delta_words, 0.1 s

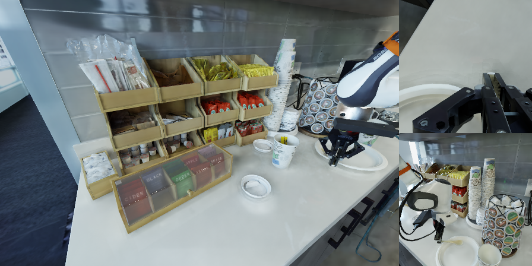R 493 388 474, -8 99 -15, -89 0 45, 9. Camera 418, -1 47 88, 100 2 0

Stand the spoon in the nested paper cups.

R right 1 up 7 tipaway 0 close 9
